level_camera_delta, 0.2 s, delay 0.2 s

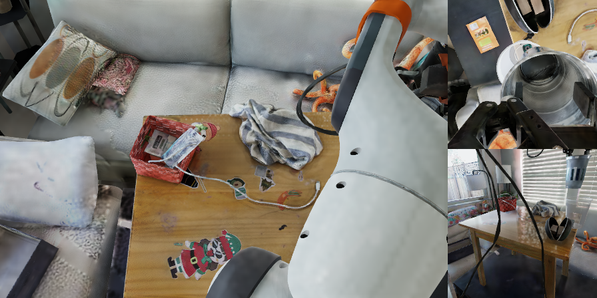R 347 506 397, 1 100 0, -97 1 25, 59. Camera 800, 1 84 54, 100 -1 0

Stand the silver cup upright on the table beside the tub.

R390520432500501500501
